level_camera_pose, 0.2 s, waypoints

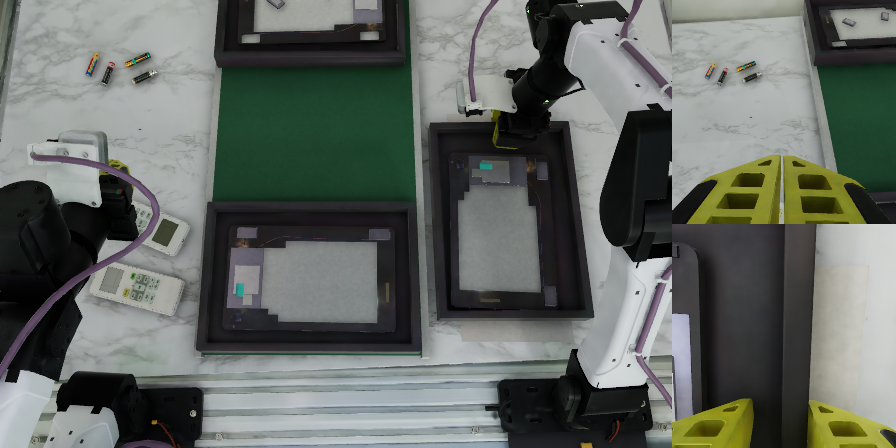R 229 827 412, -25 97 -4, -2 4 100, 26. L -287 653 280, 6 48 88, 100 1 -8, 0. Camera 856, -2 95 30, 100 3 0
R557707353475597496498504600026 L428663320506548588600501492000

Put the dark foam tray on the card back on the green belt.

R558707355475597499498500600017
